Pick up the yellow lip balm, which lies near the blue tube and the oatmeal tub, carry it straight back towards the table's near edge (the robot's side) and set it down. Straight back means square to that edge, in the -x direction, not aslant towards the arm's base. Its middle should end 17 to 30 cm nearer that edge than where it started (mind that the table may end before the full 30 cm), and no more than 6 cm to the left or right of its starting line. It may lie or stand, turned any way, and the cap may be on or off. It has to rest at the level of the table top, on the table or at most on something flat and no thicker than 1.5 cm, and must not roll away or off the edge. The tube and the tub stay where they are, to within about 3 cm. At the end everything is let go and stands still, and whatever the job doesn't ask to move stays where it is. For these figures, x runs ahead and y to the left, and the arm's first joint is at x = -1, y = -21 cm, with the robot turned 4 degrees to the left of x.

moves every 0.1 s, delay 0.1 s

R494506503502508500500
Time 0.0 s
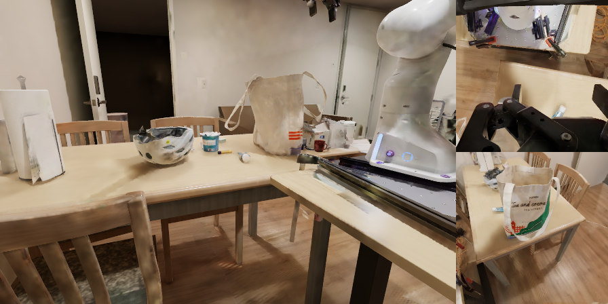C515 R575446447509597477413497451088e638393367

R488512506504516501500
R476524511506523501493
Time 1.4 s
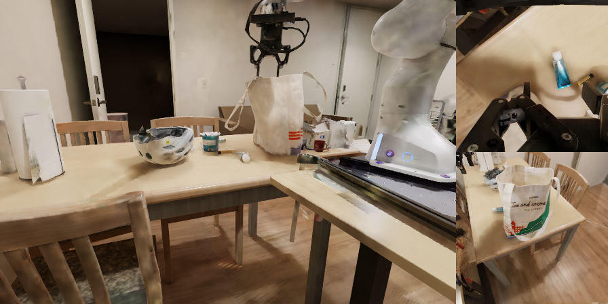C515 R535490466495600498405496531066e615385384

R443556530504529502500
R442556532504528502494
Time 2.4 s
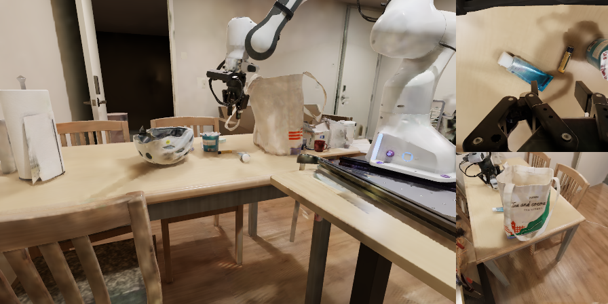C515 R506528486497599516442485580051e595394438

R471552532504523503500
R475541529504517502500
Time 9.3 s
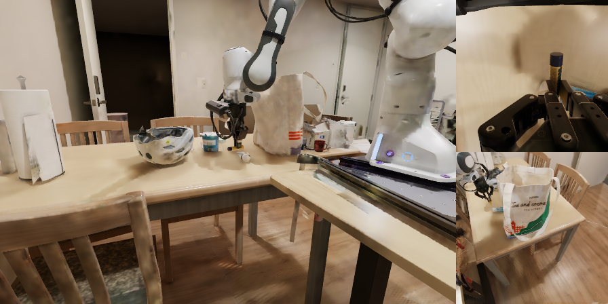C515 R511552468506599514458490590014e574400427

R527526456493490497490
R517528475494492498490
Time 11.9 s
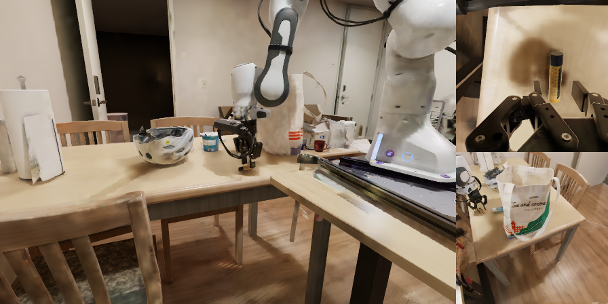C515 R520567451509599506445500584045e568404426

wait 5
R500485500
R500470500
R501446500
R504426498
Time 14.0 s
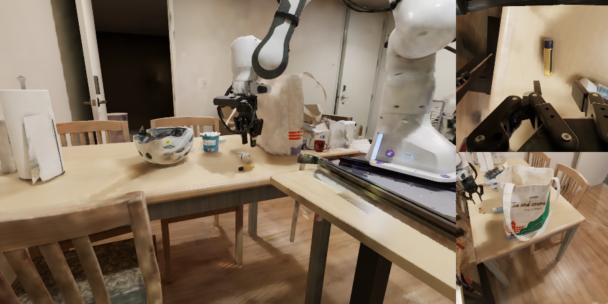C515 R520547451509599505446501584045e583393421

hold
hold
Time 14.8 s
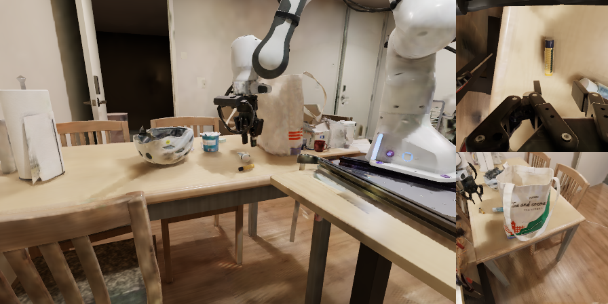C515 R520547451509599505446501584045e583393421

R499501501
R499501501
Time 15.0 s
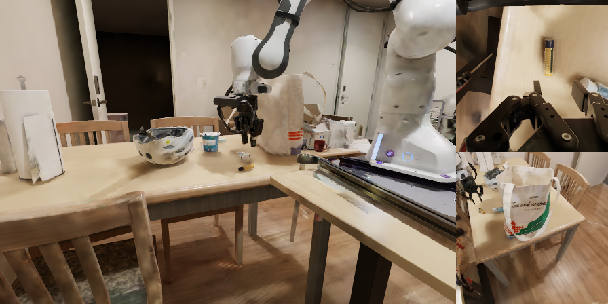C515 R520547451509599505446501584045e583393421

R499501501
R499501501
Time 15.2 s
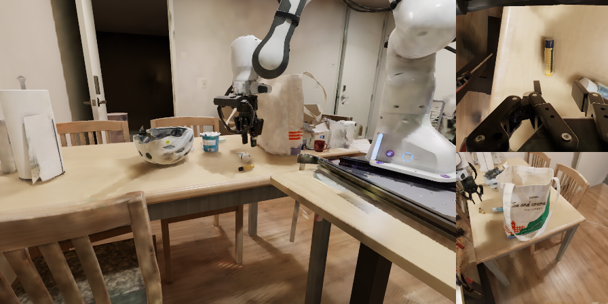C515 R520547451509599505446501584045e583393421

R499501501
R499501501
R499501501
R499501501
R499501501
R499501501
done
